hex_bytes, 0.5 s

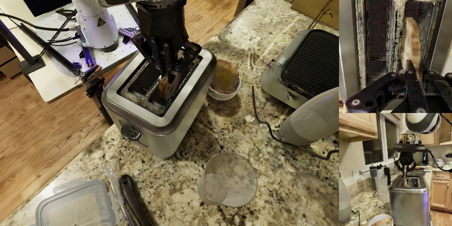R -2 327 259, 7 99 -12, 88 -12 -45, 12. Camera 549, 0 89 46, 100 0 0

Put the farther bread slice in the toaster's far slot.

8047EE8A6800800800DFF
